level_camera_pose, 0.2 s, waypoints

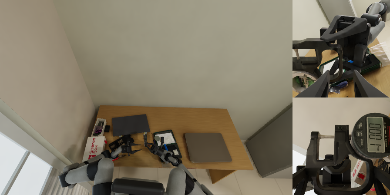R 26 1043 460, -87 -23 43, -3 90 44, 82. L -22 1045 435, 99 1 12, 10 43 -90, 31. Camera 1209, 2 75 67, 100 -2 0
R506761365413477543497590544082 L495761359599501512510543410031

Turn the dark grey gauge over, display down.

R506761365413476542497590544041 L498762360599499512512543410032
